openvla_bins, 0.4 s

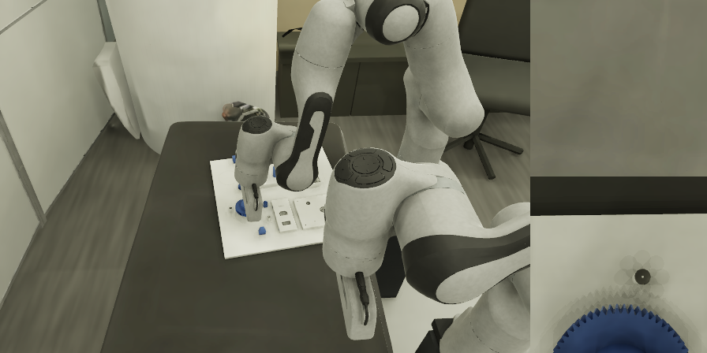R -51 78 1161, -12 71 69, -18 -70 69, 33. L 135 193 679, 6 72 69, -3 -69 73, 77. Camera 919, 0 -71 -71

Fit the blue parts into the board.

125 129 129 128 128 128 73 128 128 128 128 128 128 253
